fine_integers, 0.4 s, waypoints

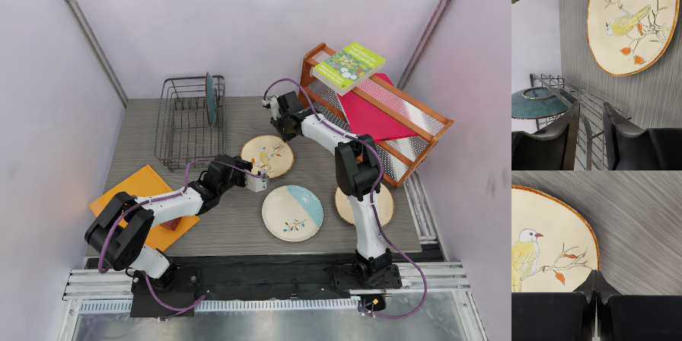R 503 -84 77, 54 23 -81, 56 -81 15, 0. L 351 78 136, 73 -50 -47, -56 -4 -83, 23. Camera -194 16 980, 52 1 -85, -2 -100 -2
50264,-8403,7668,-27883,-9450,-9559,0,35102,7771,13647,-15117,19343,-14027,2290

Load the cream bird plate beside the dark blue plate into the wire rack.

50175,-8377,7647,-27804,-9588,-9511,0,33662,7307,9289,-12913,21029,-12063,2340
